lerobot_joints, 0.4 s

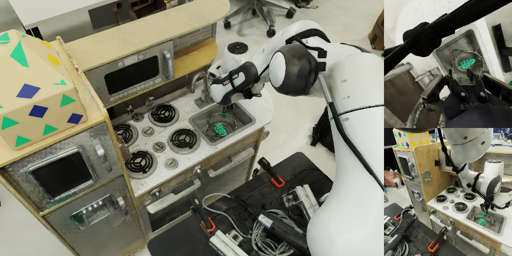R joints -25 66 10 -81 -21 156 -69, 701 -205 72, 16 -7 -98, -90 40 -17, 46. Camera 13 347 1006, 54 -31 -78, -50 -87 0
{"j1.pos": -25.1, "j2.pos": 65.6, "j3.pos": 9.7, "j4.pos": -81.4, "j5.pos": -20.9, "j6.pos": 155.6, "j7.pos": -69.4, "grip.pos": 55}

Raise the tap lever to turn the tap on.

{"j1.pos": -26.2, "j2.pos": 67.1, "j3.pos": 8.0, "j4.pos": -84.6, "j5.pos": -27.9, "j6.pos": 178.1, "j7.pos": -74.9, "grip.pos": 55}
